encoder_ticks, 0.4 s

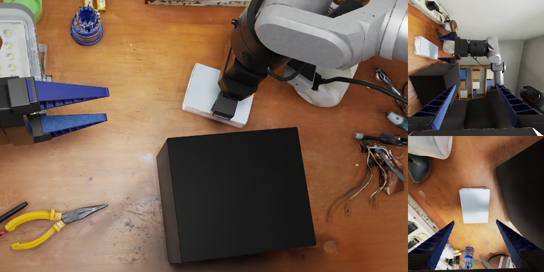R joints -94 -23 96 -63 82 -61 -102, 418 2 83, 0 0 -100, -95 30 0, 102. L joints -7 46 6 -80 135 90 95, 317 203 273, 19 -98 -1, 1 0 100, 98. Camera 146 204 847, 22 -21 -95, -4 -98 20
974,1787,3142,1336,2979,1359,882,102,1966,2572,2120,1135,3588,3071,3130,98

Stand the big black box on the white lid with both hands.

959,1713,3122,1242,2966,1369,912,102,1992,2598,2113,1063,3561,3014,3066,99
